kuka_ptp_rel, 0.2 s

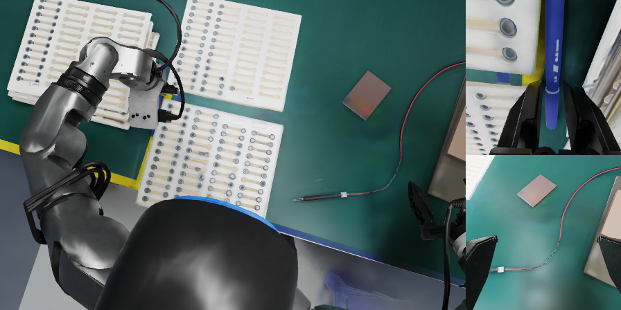R joints 0 -46 -52 -39 24 81 60, 225 -278 160, 73 30 -61, 34 -94 -6, 82. L joints -58 59 -44 29 56 -65 -51, 295 217 -3, 13 2 -99, -17 99 0, 17. Camera 100 5 688, 16 5 -99, 28 -96 0

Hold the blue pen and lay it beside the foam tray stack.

L: PTP_REL {A1 -0.27, A2 -0.14, A3 -0.03, A4 0.49, A5 0.55, A6 -0.22, A7 0.58}
L: GRIP(16.3)
